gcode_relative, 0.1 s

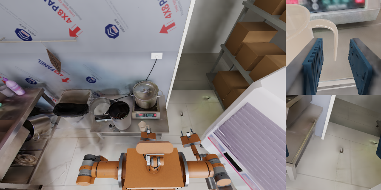R 380 -385 290, 92 1 -39, 13 -95 28, 88. L 472 -11 120, 89 -8 -46, -12 -99 -6, 25. Camera -100 41 1488, 62 1 -78, 0 -100 -1

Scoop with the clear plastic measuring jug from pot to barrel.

T2 G91 G1 X1.8 Y0.0 Z-2.9 A0.0 B0.0 C0.0 S25.5
